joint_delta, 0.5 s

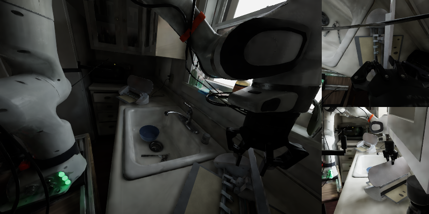R joints -18 9 -26 -115 -1 131 118, 440 -427 210, 3 -14 -99, 33 -93 14, 45. Camera 120 -421 441, 56 71 -42, 81 -58 11

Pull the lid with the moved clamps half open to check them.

R502469504464507492484501
